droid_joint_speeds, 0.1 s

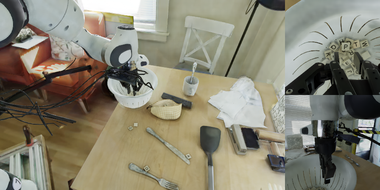R joints 20 29 2 -110 -3 138 -11, 580 225 104, 0 -1 -100, -57 82 -1, 30. Camera 328 -348 688, 35 63 -70, 87 -50 -2

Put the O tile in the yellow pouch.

[0.00, -0.31, -0.04, -0.21, 0.01, -0.09, 0.08, 0.65]
